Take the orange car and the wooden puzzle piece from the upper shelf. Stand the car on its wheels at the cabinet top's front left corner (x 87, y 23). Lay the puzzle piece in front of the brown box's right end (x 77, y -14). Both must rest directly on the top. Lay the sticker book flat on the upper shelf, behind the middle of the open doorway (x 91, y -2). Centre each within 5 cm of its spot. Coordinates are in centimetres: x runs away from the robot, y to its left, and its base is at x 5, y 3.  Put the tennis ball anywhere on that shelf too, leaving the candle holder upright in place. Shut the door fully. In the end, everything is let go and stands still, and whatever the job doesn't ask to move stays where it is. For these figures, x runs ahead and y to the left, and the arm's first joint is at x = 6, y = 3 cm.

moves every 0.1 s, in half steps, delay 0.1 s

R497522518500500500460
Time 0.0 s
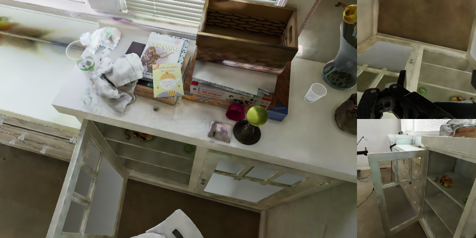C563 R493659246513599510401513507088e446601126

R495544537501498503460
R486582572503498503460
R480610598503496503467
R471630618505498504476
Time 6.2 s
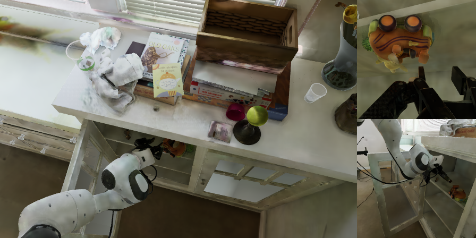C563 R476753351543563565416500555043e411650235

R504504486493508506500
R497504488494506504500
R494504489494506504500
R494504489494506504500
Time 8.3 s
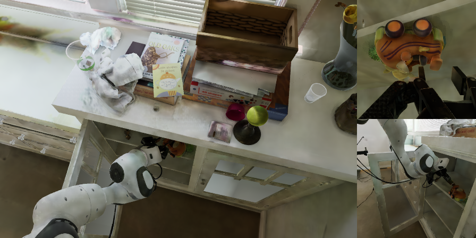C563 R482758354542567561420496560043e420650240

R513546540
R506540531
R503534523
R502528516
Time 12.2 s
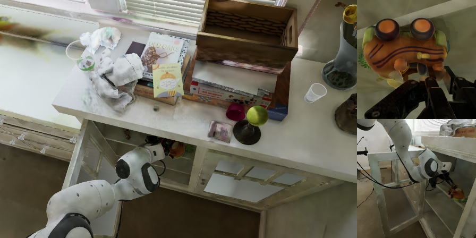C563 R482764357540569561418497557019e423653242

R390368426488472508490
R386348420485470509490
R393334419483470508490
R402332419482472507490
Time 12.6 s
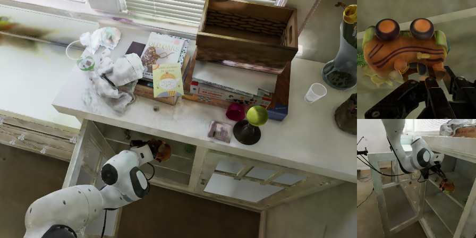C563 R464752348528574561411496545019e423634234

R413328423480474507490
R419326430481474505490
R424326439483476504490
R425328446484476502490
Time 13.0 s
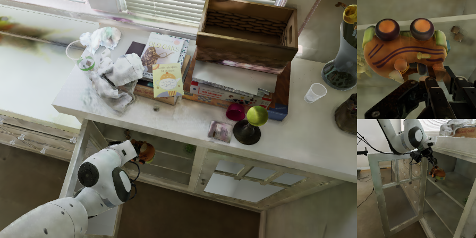C563 R445730339515581557405495531019e430611218

R422334453487478501490
R419340461488480502490
R414350467491482501490
R409358474494482499490
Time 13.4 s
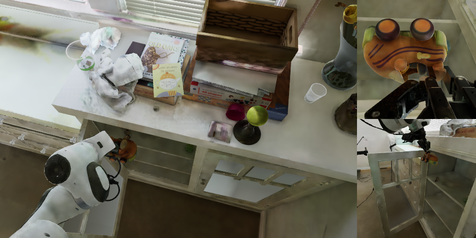C563 R426705331505585553401496516019e440598199

R402368484496482498490
R397372492499484497490
R390380503502484496490
R387384510503486497490
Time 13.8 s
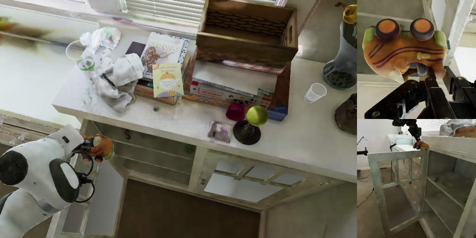C563 R409689327499585553400495505019e444594190

R383390519507486499490
R380394527510486498490
R380396540512488498490
R379398553514488497490
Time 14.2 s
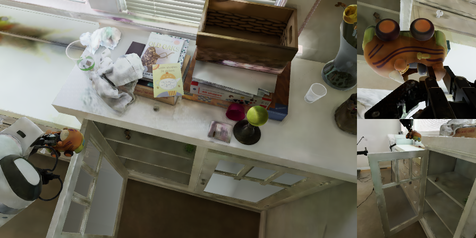C563 R384672325491582556400495492019e442593188

R404406587517490496490
R426416616519492497490
R483440656521494496490
R526458683520496498490
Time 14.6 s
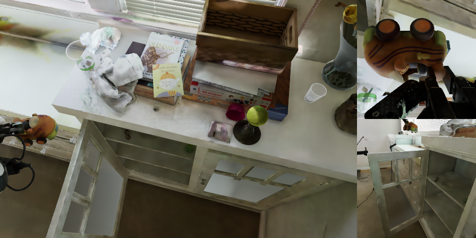C563 R370660330487578562401496484019e438594190

R565480693522500499490
R586496694522502499490
R581512670520504500490
R568520645517504501490
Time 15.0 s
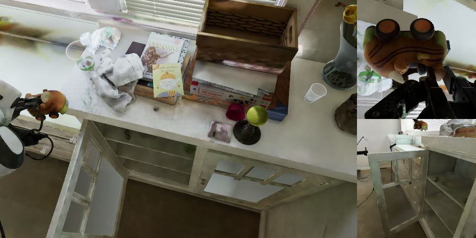C563 R379658351486572568402499481019e433599200

R549524619515502500490
R536526598513502501490
R526524581510502502490
R520522570508504501490
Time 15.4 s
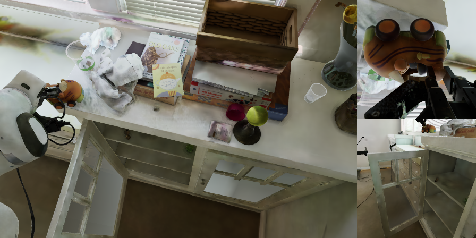C563 R386663363487569571402500481019e431604208

R516518559508504501490
R513514551508504501490
R511506546507502503490
R512498542507504503490
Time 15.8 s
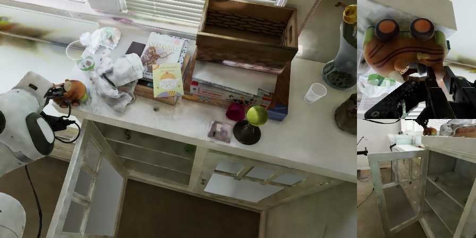C563 R387668366487568572402500481019e430606212

R516496539506504502490
R516496539506504502490
R516496539506504502490
R516496539506504502490
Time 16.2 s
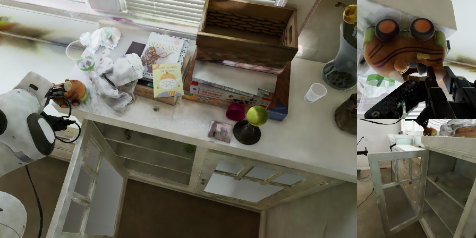C563 R387668367486568572402500481019e430607212

R514496534
R509496525
R504496517
R499496506
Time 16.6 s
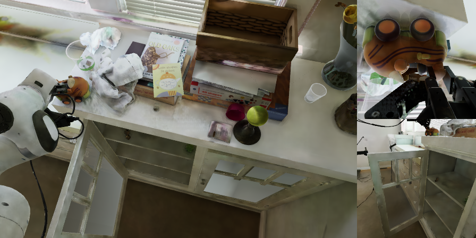C563 R389668371487567573401499483018e429609215

R498496499
R498496495
R499496493
R499496493
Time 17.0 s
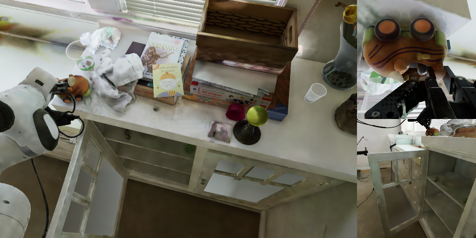C563 R389668372487566574401500483018e429609215

R499496493
R499496493
R501498494
R501498494
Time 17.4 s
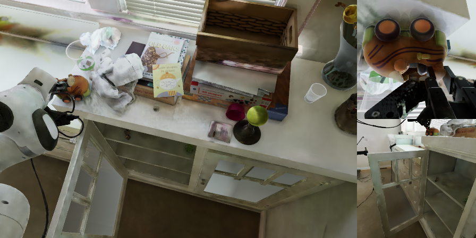C563 R388667372487566574401500483018e428609215

R502498494
R502498494
R502498494498500499515
R502500494498500499515
R502502494498500499515
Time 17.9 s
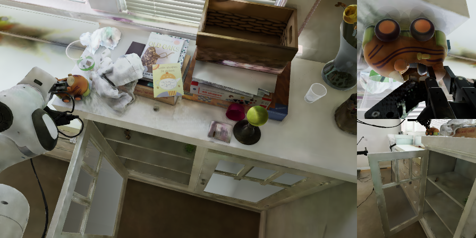C563 R388666372487566574401500483026e428609215

R502506494498500499507
R501510494
R501512494
R502510496
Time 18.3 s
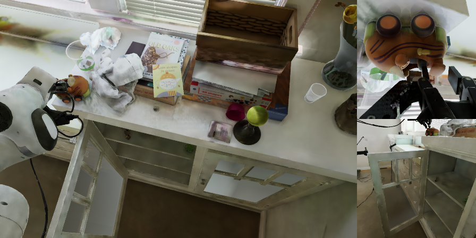C563 R388667372487566574401500483034e429609215

R501506498
hold
hold
hold
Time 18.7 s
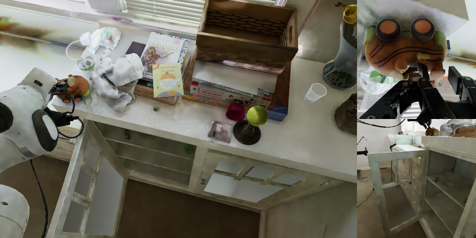C563 R388667371487566574401500483034e429609214

R504480480499500502500
R511462459498502506500
R546438433493510525489
R580424410488518543489
R621432406485528561492
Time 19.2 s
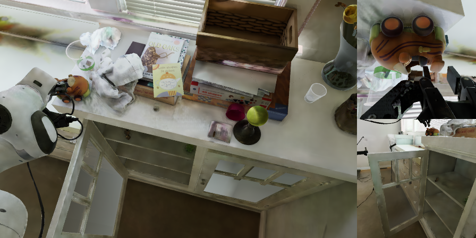C563 R393660366484566574401490487022e433604209

R644444408483532569500
R656462417484538572500
R656476426486542572500
R655486434491546572500
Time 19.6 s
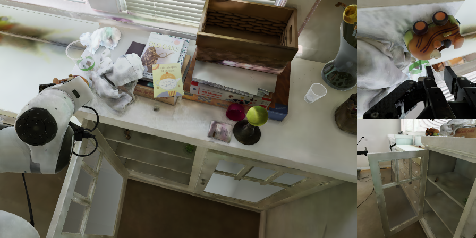C563 R417652356474563573412454509022e444596197

R654490440496548570500
R656494445501552568500
R660494452505554563500
R660496458510556557500
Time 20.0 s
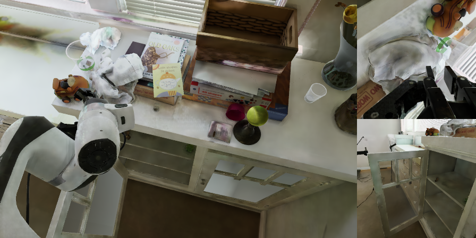C563 R437652349471556578435429527022e449593189

R657498463515556552500
R651502467516554548500
R647504472518552545500
R649508477519552541500
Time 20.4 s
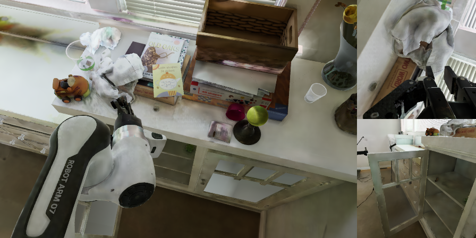C563 R462652343480540589472410534022e453592183

R649512482521550537500
R621520502520540530500
R595528521516530522500
R559526525510520513500
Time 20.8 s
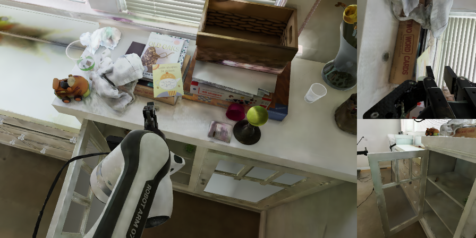C563 R479653340493529596494404528022e455592183

R535524526502512505500
R521516522499506502500
R518508519
R518506519
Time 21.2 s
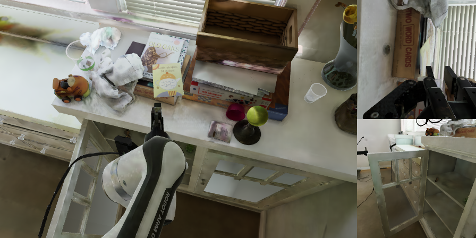C563 R482656341496526597500403526022e455592185

R519506517
R517508516
R512508512
R506506507
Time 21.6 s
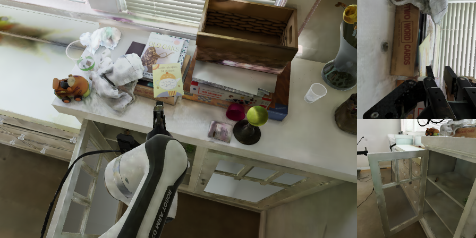C563 R484656343498525597500403525022e455592186

R501502503
hold
R499498497
R500498496
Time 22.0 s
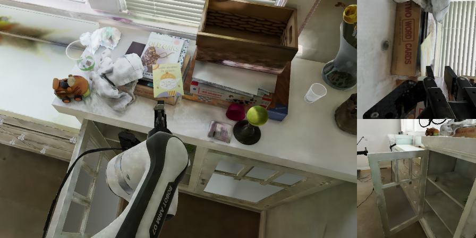C563 R485657344498526597500403526022e455593188

R500500496
R500500496
R500500496
R500500496
R500500496
R498498495
R497498497
R497498497
R499496497
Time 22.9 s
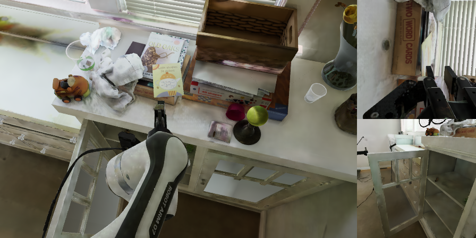C563 R485657344498526597500403526022e455593188

R499496497
R499496497
hold
hold
hold
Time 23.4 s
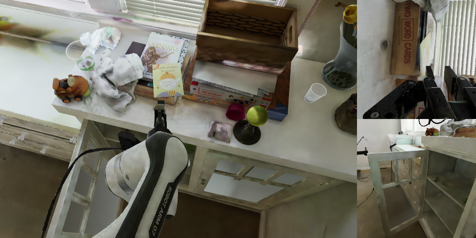C563 R485656344499526597500403526022e455593187

R498504499
R498504499
R496524514503500499500
R495542531507500499500
R495552557510500498500
R498554580511498496500
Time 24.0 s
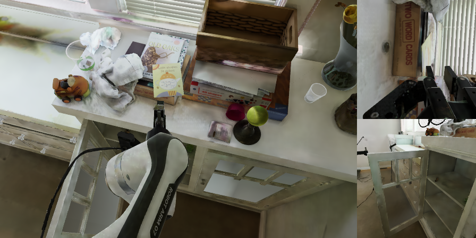C563 R484658344499525597502403525022e455593189

R505544589507498494500
R511530590508500492500
R515518582506500492500
R513510571505500493500
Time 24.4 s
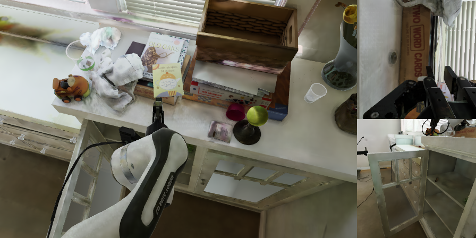C563 R482665354498523597503403523022e454596198

R512506553505500493500
R511504540504500495500
R511502529
R509502524
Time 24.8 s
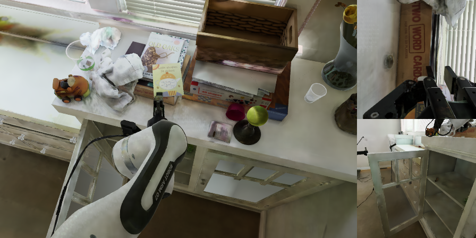C563 R482665358498523597501403523022e454598202

R511502520
R511504520
R510506517503500497478
R505504513503500497478
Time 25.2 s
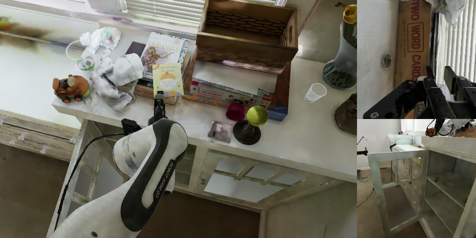C563 R483665359499522597501403522021e454599203

R502502510503500497481
R500498504501500498491
hold
R500504496
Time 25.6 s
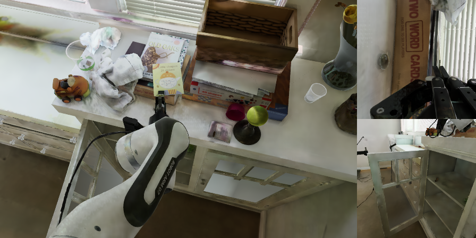C563 R484665361499520598500402520004e454600205

R501506494
R499508493
R499508493
R499508493
R499508493
R499508493
R499508493
R499508493
R499506493
R499506493
R499506493
R501506494
R499506493
R499506493
R498506495
R500504496
R500502496
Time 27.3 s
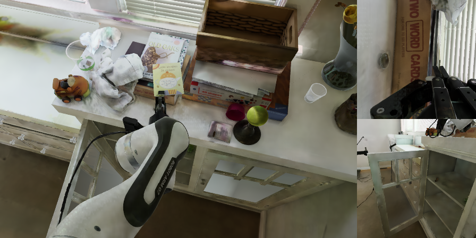C563 R484665361499521598500402521004e454600205

hold
hold
hold
hold
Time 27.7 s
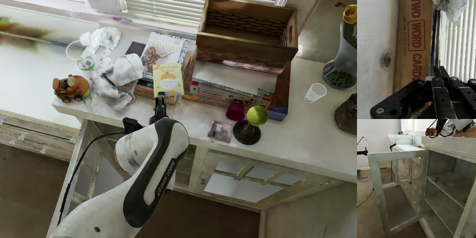C563 R484666360499522598500402522005e454599205

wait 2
R498466506
R499434508
R497388486504500500496
R495346467511502500496
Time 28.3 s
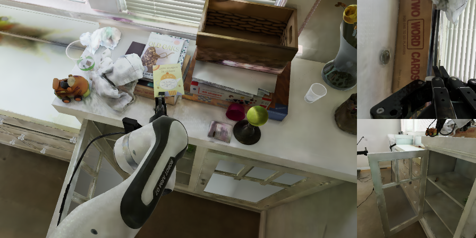C563 R484664359499524597498403524004e454598203

R486334422517504501497
R475340380520504500500
R451380346518500499500
R433414323515496500500
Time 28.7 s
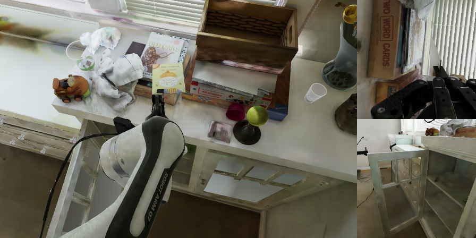C563 R484647348503522597497403522002e454594189

R412458320511492500498
R401488326506490501498
R397514340504488502498
R400528352502488501498
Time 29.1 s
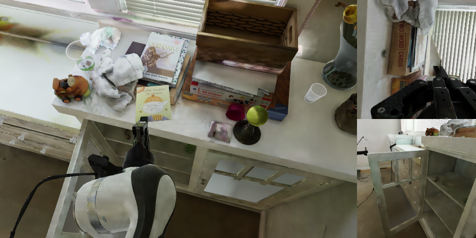C563 R472648323500525597496403525002e456590164

R404542369500488500498e467522370
R407550382497486501498e462524386
R407566403497486501498
R408578421496486505498
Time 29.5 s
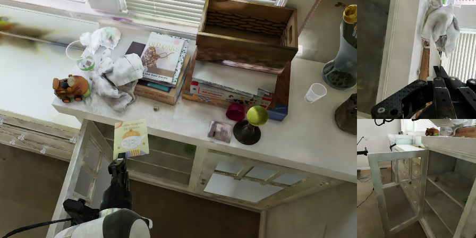C563 R454664299491535593492406534002e453593147

R413596460498484506498
R418606497501484507498
R432614551503484508498e457476619
R447622593503484508498e464472680
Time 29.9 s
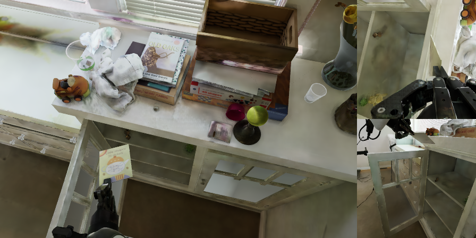C563 R442683290483542589488409540002e451593146

R467626632506486507498
R480630657506488507498
R497628679507492505498
R506628692508494506498
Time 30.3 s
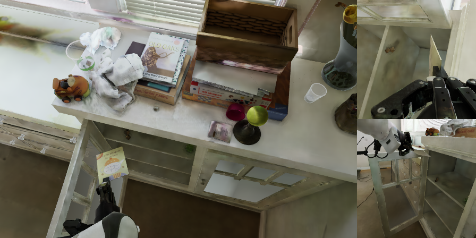C563 R435706299474544586486410541002e449592173

R518626700512496507498
R530626703515498506498
R546626701517502507498
R556624698517506505498
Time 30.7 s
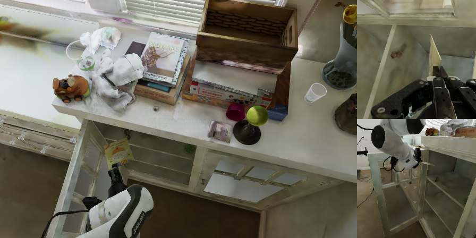C563 R436724316470544585486410541002e453598201

R567620694521508507498
R575618689523510508498
R581614681524514506498
R586610674524516506498
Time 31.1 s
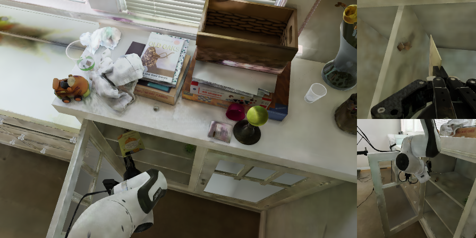C563 R444744335472541587488409539002e458615225

R578594658524516506498
R572580642524514506498
R562560625524514506498
R555544611524514506498
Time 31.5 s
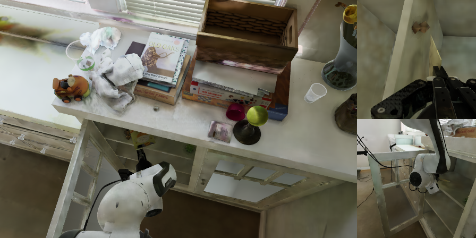C563 R453762350475538589490407536002e462634238

R546528596522512505498
R542516585520512504498e534582523
R536510574517512505498e537570516
R534514563515512504498
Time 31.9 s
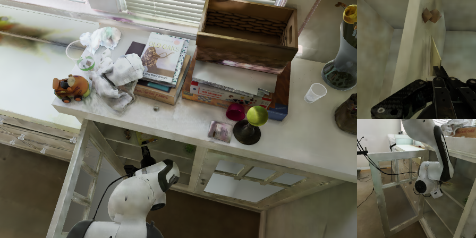C563 R456769358476534591491406532002e464645243

R532510551513512506498
R531508544511510505498
R529504539509510504498
R528502536509510504498
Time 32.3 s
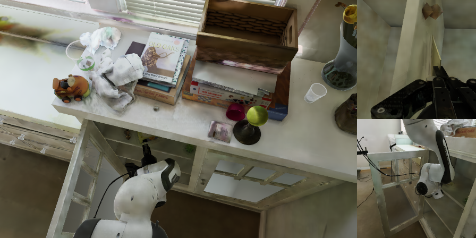C563 R456770360477532592492405531002e465648243

R529502534509510504498
R527502533509510504498
R528500532509508504498
R524498526507508503498
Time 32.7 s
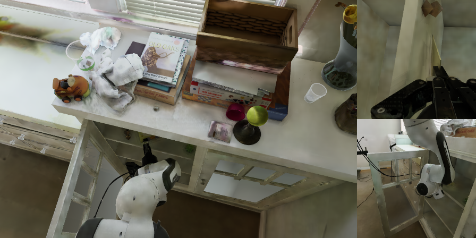C563 R457771362478530593493405530002e466650244

R519496517504506502498
R509494508
R501492503
R498492499
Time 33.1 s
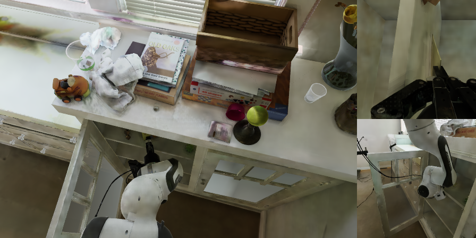C563 R460771365481528594495404527002e468653244

R496494498
R496494498
R496494498
R496494498
R496494498
R496494498
R496494498
R496494498
R496494498501498498517
R496494498500498500517
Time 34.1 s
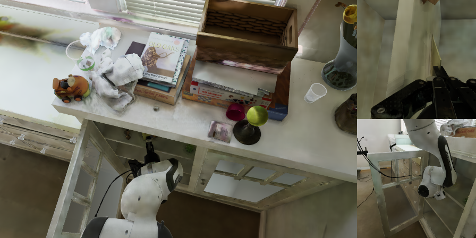C563 R460771365481528594495404528003e468653244

R496494498500498500515
R496492498503498499506
R496492500
R496492498
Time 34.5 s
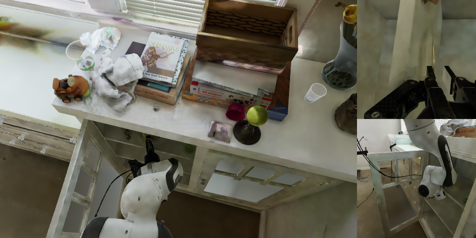C563 R460771365481529594495404528019e468653244

R496494498
R498496499
hold
hold
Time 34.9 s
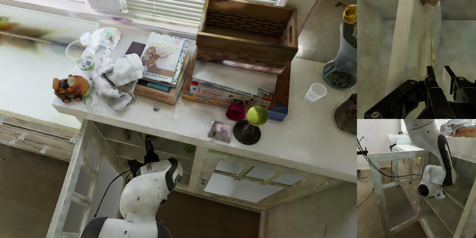C563 R460771364481529594494404528019e467652244

hold
R502506486494500499500
R505514469487500499500
R510520456480500496500
